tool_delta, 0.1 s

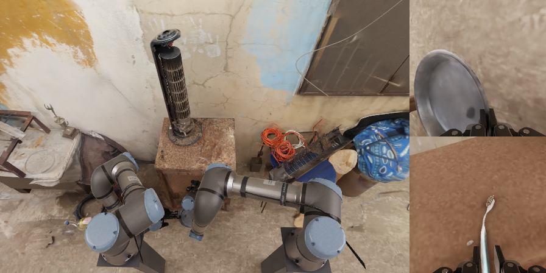R -85 1578 648, 15 78 61, 94 8 -33, 20. L -220 1674 484, 63 78 4, -78 63 -4, 7. Camera 1149, -2 83 56, 100 3 0

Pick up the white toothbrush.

R493496508500500500499 L500500500500500500493
